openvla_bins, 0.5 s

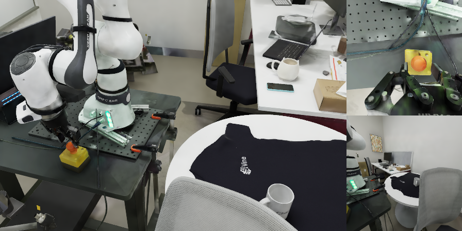R -350 87 1046, 9 64 76, 91 25 -32, 55. Camera 907, 0 -80 -61

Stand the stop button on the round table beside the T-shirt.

128 128 129 128 128 128 254
